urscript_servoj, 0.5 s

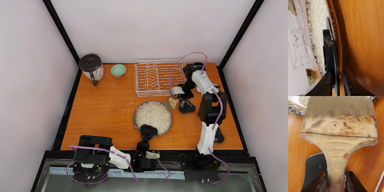R joints 3 117 100 -79 -15 -101, 366 -231 108, -11 26 -96, 96 27 -4, 18. L joints -95 104 35 10 -64 34, 127 -7 33, 88 -29 -38, -36 14 -92, 12. Camera -155 -12 967, 54 1 -84, -1 -100 -2
servoj([0.0522, 2.0348, 1.7512, -1.3757, -0.2660, -1.7712]) # right
rq_move(203) # right
servoj([-1.6587, 1.8235, 0.6059, 0.1744, -1.1177, 0.5945]) # left
rq_move(221) # left

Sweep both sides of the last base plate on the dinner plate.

rq_move(255) # right
servoj([-1.6592, 1.8266, 0.6162, 0.1510, -1.1221, 0.5770]) # left
rq_move(255) # left
